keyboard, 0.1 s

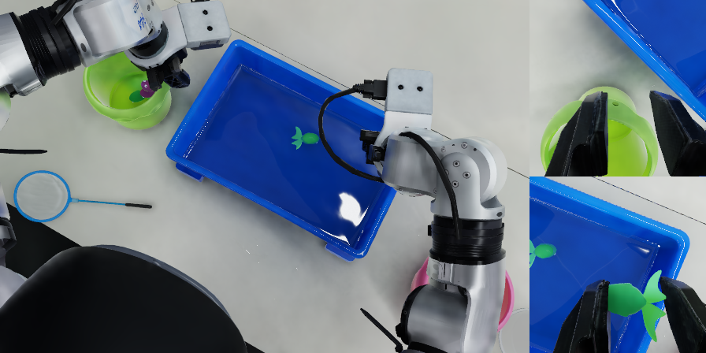R 154 622 198, 7 92 40, 99 -3 -11, 36. L -110 620 299, 20 98 9, 25 4 -97, 31. Camera 744, 0 97 24, 100 0 0

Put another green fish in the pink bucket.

R> d3 r2 s10 k1 q4 x5 L> d11 f3 s3 i1 e1
